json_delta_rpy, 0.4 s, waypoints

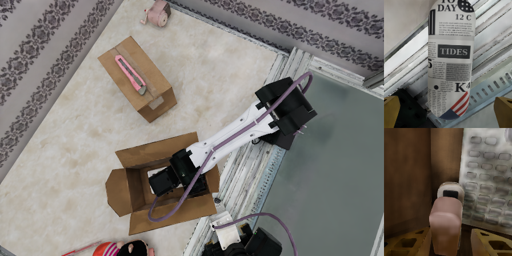R 162 34 55, -21 15 -97, 67 -70 -25, 34. L 5 132 94, 16 -11 -98, -61 -79 -1, 81. Camera 171 6 767, 11 -17 -98, -89 -46 -2

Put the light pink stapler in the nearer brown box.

{"right": {"position": {"x": 4.5, "y": -13.8, "z": 51.8}, "rotation": {"roll": -1.7, "pitch": -0.8, "yaw": -1.5}}, "left": {"position": {"x": -0.6, "y": 0.3, "z": 0.0}, "rotation": {"roll": 0.1, "pitch": -0.1, "yaw": -0.2}, "grip": 0.88}}
